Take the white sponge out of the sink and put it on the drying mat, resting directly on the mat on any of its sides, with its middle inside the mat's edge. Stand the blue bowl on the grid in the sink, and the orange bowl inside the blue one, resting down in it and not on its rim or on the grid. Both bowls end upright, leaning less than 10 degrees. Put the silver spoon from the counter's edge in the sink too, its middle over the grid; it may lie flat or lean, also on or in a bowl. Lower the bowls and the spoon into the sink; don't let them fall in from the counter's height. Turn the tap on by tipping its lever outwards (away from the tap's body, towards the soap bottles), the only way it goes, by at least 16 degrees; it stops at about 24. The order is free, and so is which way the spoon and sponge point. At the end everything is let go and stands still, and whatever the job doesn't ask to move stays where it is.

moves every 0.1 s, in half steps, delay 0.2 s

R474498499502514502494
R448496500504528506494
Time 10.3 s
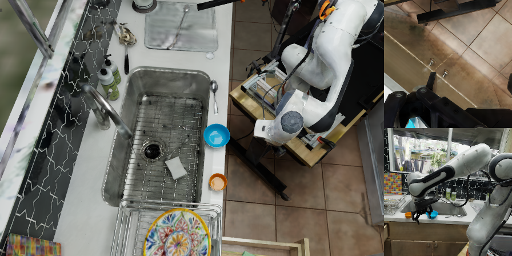C563 R576794382502597524551520416088e634687461

R420494499504540508489
R402494498506548508494
R394494497508550508488
R394494495510552508493
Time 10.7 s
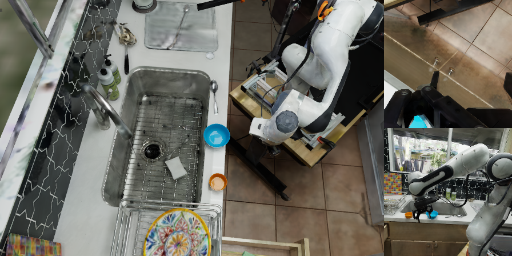C563 R569794383503597524536521409075e631687458

R396492494510552508488
R398490494512554507494
R398490496512554507489
R398488496512554505494
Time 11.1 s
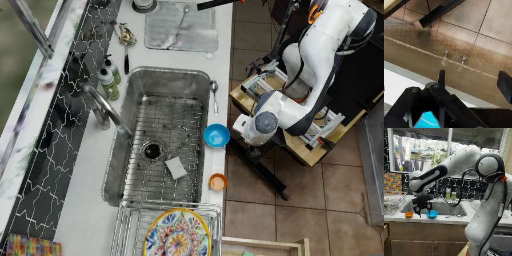C563 R554793382504597525511525404062e623687452

R398490496512554505488
R398490496510554506493
R424494497510538504494
R430498499508528502488
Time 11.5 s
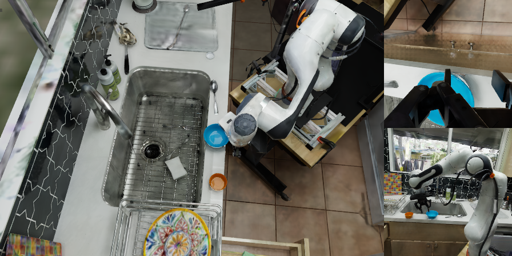C563 R538792382508596527482528406049e612689447

R438502499508520502488
R440502501508516502490
R448502502508512502500
R454504504506510500500
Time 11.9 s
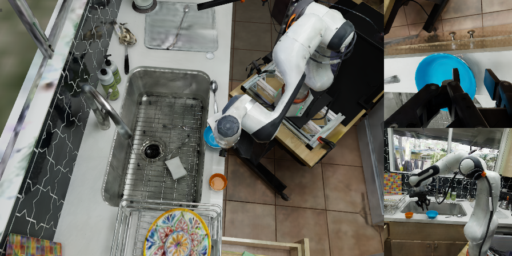C563 R530793381509596527473529408036e605691443

R462506504506506500500
R468506505506504500500
R472506507506504500500
R474504507
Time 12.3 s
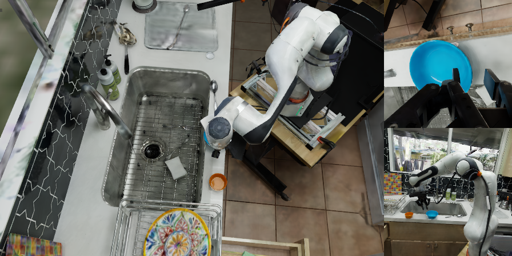C563 R525794380509596527471529409036e601693442

R474504507
R474504507
R480502507
R484500507
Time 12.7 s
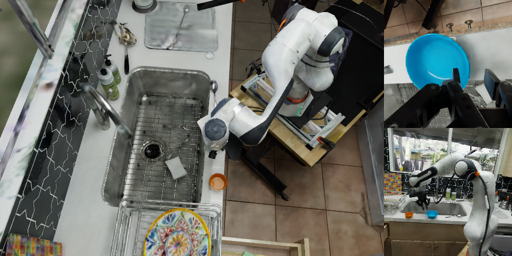C563 R522795380509596528470529409036e599694441

R488498507
R492498508
R492496508
R492496510
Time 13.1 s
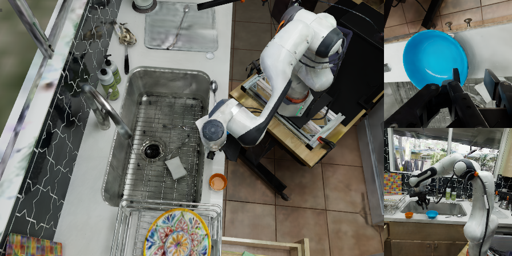C563 R522796380509596528470529409036e598694440

R494498508
R496500504
hold
hold
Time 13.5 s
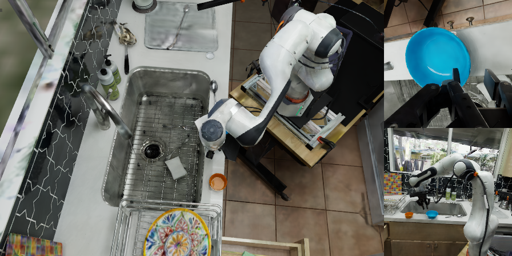C563 R521795381510595529469531410036e597695440

hold
hold
hold
hold
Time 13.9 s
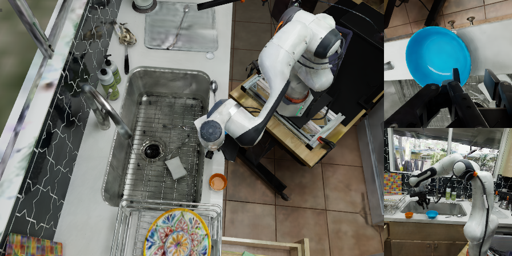C563 R521796381510595530469531410036e596695439

R502518502
R502538506
R504558510
R505574514
R505574516
R503568518
R503544514
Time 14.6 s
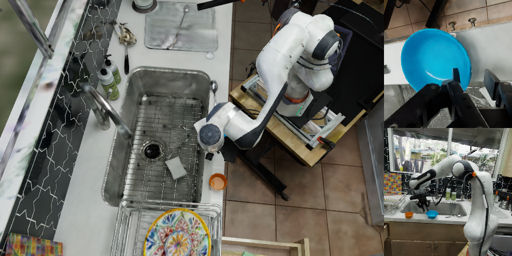C563 R521803382511594531470533411036e595696439

R500526510
R500512506494500504463
R498506504494498504463
R498506504496500504466
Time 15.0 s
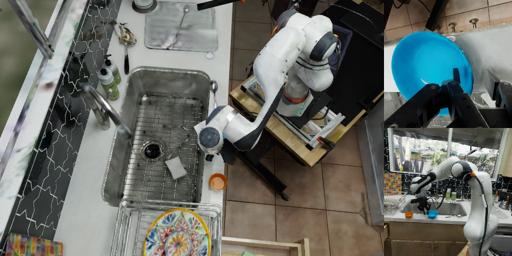C563 R522808384512594531470533411034e594697438

R500506504496498502476
R502504506496500502486
R502500506
R504502506
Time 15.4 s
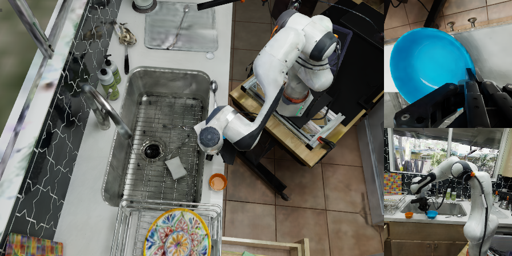C563 R521809384511595530469532410004e594696439

R504502504
R504502502
R504502500
R502502498
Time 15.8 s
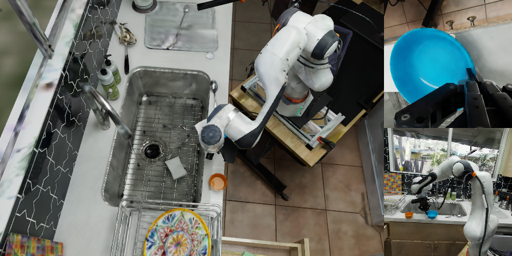C563 R521809384509595529469531410004e595696439

R502502498
R502482498
R502462498
R502438498
R502414498
R504422498
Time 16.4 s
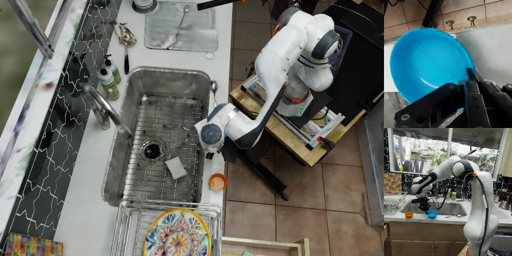C563 R521807385509595529469530410004e596695440

R502442496
R502464496
R502480496
R502484496
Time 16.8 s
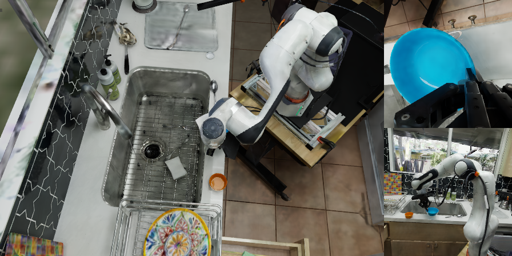C563 R521800385508596528469529410004e599694441

R502484496
R500486494
R498488492
R498494492
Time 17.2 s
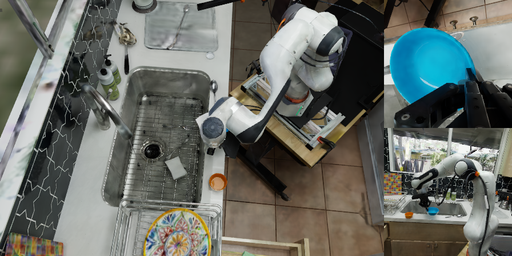C563 R522798385510595529469531410004e599694442

R498502494
R500506494
R500506496
R500504496
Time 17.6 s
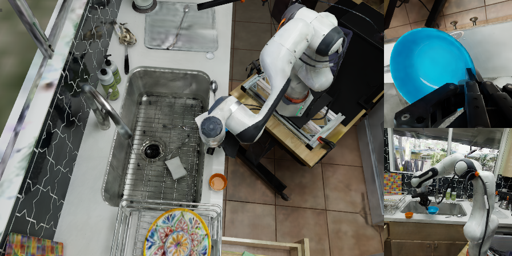C563 R522797385510595529469531410004e599694441

hold
hold
hold
hold
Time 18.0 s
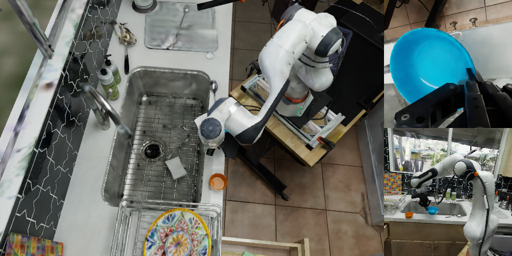C563 R521798384511595529469531410004e597694441

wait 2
R477500519
R451500536
R440500543
R424506553
R416512558
R411518562
R426516547
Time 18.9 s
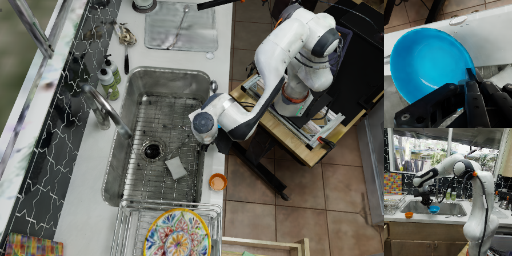C563 R514798390511595528468530410004e595695441

R426522547
R422526547502496504496
R414530554502494504496
R426526545500494504496
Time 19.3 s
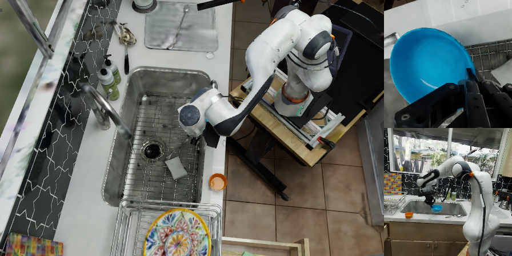C563 R505800398512595529468531410004e590697442

R426532547500496504496
R424538549500496504496
R416544556500496506496
R430538545500496506496
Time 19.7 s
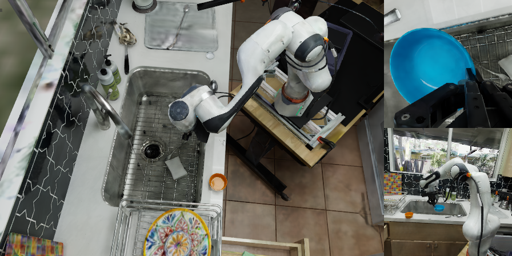C563 R495804405513595529468531410004e585700442

R430542547500496504496
R430546549500494504496
R422552555500494504496
R434544547500496506496
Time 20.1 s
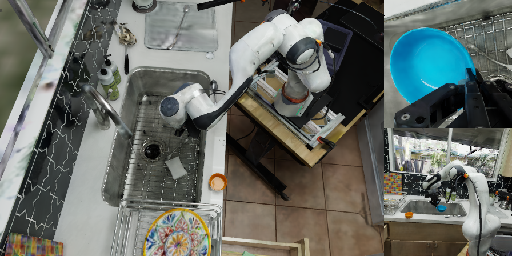C563 R488809411513595529468531410004e580703442

R434550549500496506496
R434554549502496506496
R432560555502494504496
R442552545502494504496
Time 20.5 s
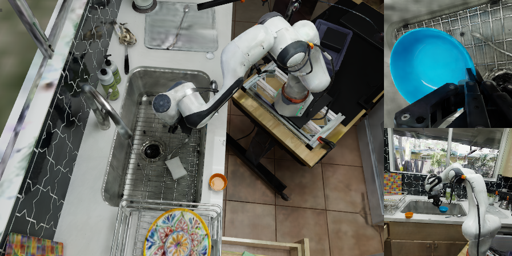C563 R480816419513595529468531410004e574708443

R440556549500494504496
R438560551500496506496
R436566557500496506496
R446556546502496506496
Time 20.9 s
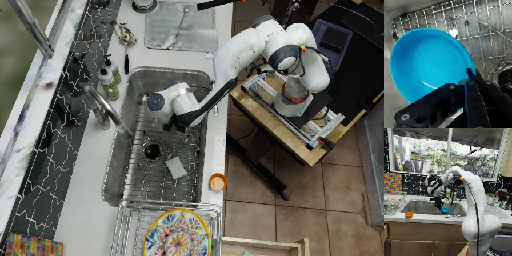C563 R474824425513595528468531410004e569712443

R446560548502494504496
R442562549502494504496
R438568555500494504496
R446556546500494506496
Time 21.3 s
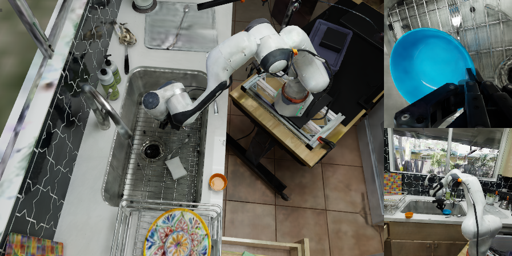C563 R469832432513595529468531410004e564717444

R446562548500496506496
R446566546502496506496
R454556538502494504496
R454566538502494504496
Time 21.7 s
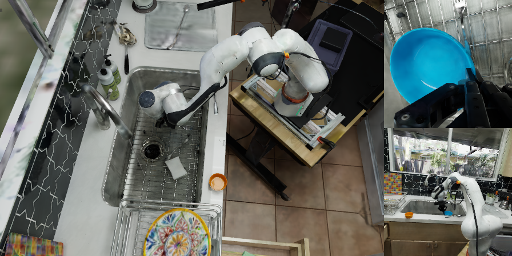C563 R464839437513595528468531410004e560723445

R454570538502494504496
R459556532502494506496
R463558530502494506496
R467554527502494506496
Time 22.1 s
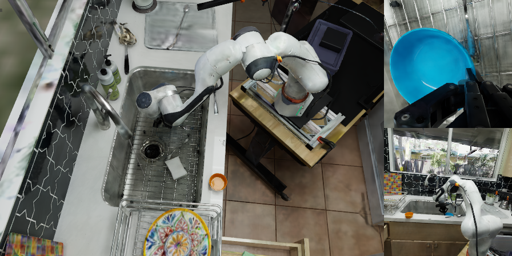C563 R460848441513595528468531410004e556729446

R469552525502494506496
R471542523502496506496
R475538521502496504496
R477532519500496504496
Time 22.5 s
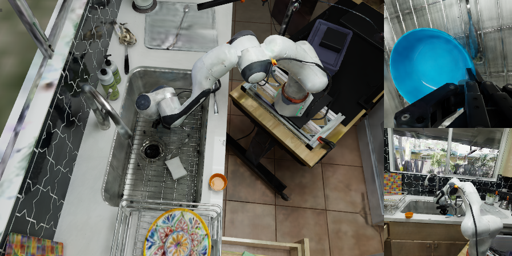C563 R458856444513595529468531410004e553734446

R477530517500494504496
R479528517500494506496
R479528515500494506496
R481528515502496504496
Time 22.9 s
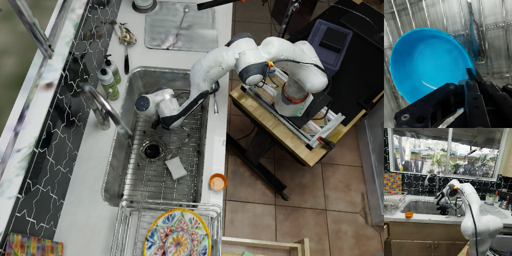C563 R457859445513595528468531410004e551737446

R483526515502496504496
R483520515502496504496
R485516515502496504496
R485510513502494504496
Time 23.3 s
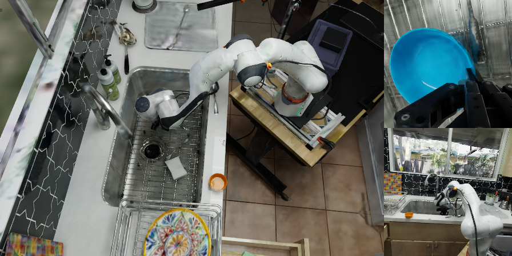C563 R457862445513595528468531410004e551739446

R485508513500494506496
R487506513500494504496
R487506513502496504496
R491506512
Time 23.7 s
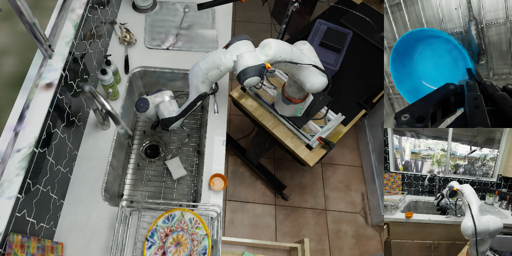C563 R456862445512595528469531410004e550740447

R492506508
R496504504
hold
hold
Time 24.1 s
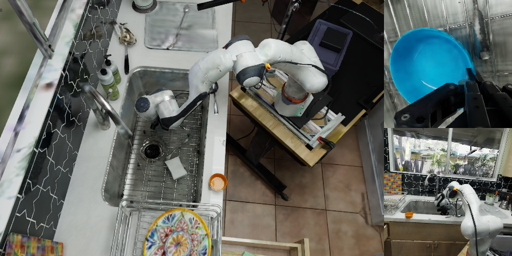C563 R455862447511595529469531410004e550740447

hold
hold
R500502500500500500522
R500502500500500500522
R500502500500500500521
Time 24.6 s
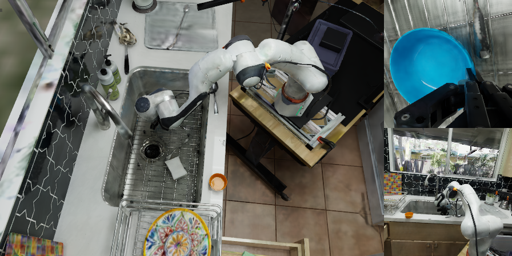C563 R455863447511595530470531410010e550740447

R502500500500500500511
R500496498
R500494498
R500494498
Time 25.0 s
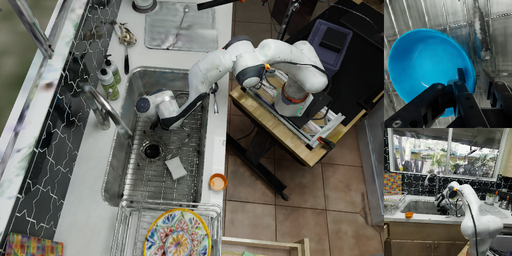C563 R455863447510595529470531410026e550740447

R502494498
R502496498
R504496500
R504496500
R504496500
R502466490
R499436480
R512408455498494498500
R527388437498488496500
R551392420496474494511
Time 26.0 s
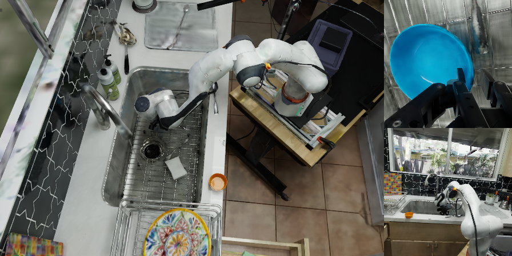C563 R453858445509595529470531410026e551737446

R572404413494462492511
R588416414494454490518
R595422420493450488509
R593424424494448490515
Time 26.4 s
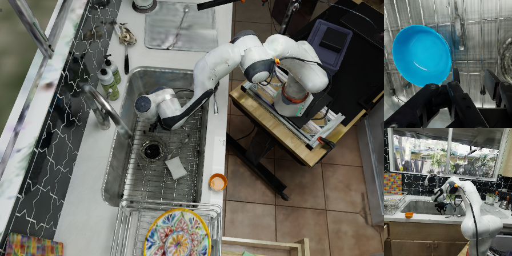C563 R458842429505596527489527404042e558726444

R589424426494446492507
R587424426492446494514
R585426424492446494508
R585428422492446494515
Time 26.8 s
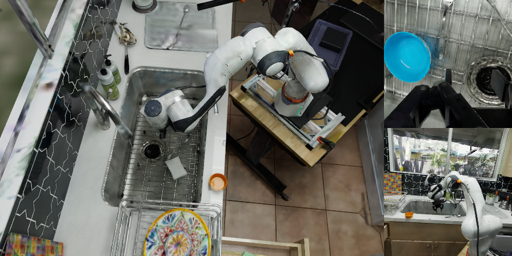C563 R467832418503597525512524404054e565717443

R583430422492446494508
R579438427492450496514
R573444433492454496508
R564454445492462496507
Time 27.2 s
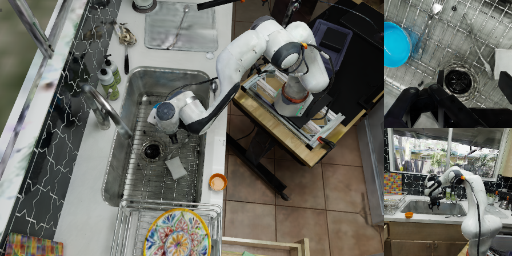C563 R478820403499598521542519411074e574708443

R562458447492464494510
R564460443490464494510
R560464445490468494508
R564462441490466494500
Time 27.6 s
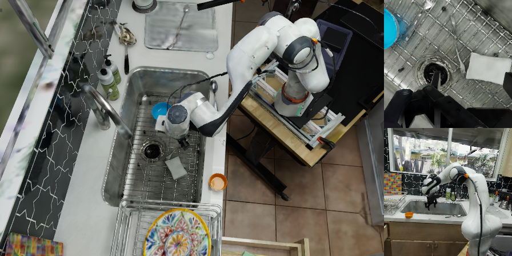C563 R484814395497598519557517420088e580703443

R565460437490464494500
R562464441490468494500
R565464439490466494500
R567464439490466492500
